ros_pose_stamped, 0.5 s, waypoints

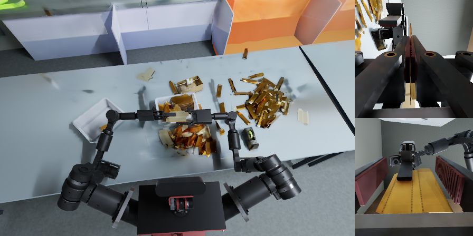R 469 -12 232, -1 100 2, -99 -1 -12, 66. L 477 11 261, 0 -100 -1, -13 -1 99, 1. Camera -120 15 1313, 48 -2 -88, -5 -100 0
right_pose: {position: {x: 0.4690, y: -0.0122, z: 0.2321}, orientation: {x: -0.527, y: 0.462, z: 0.474, w: 0.532}}
right_gripper: {position: 0.0657}
left_pose: {position: {x: 0.4769, y: 0.0108, z: 0.2606}, orientation: {x: 0.711, y: -0.047, z: 0.043, w: 0.701}}
left_gripper: {position: 0.0006}

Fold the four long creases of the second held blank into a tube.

right_pose: {position: {x: 0.4745, y: -0.0224, z: 0.2321}, orientation: {x: -0.526, y: 0.462, z: 0.474, w: 0.533}}
right_gripper: {position: 0.0532}
left_pose: {position: {x: 0.4772, y: 0.0103, z: 0.2612}, orientation: {x: 0.708, y: -0.042, z: 0.042, w: 0.704}}
left_gripper: {position: 0.0000}
